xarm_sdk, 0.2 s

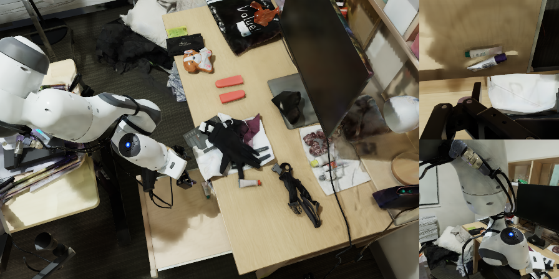R 470 -328 47, 46 -2 -89, 10 99 3, 87. Camera 400 -790 1202, 13 43 -89, 95 -31 -1
arm.set_servo_cartesian([469.8, -328.2, 47.3, 178.0, 27.6, 173.1])
arm.set_gripper_position(845)

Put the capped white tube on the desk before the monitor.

arm.set_servo_cartesian([465.5, -349.6, 23.2, 179.7, 29.6, 174.8])
arm.set_gripper_position(846)
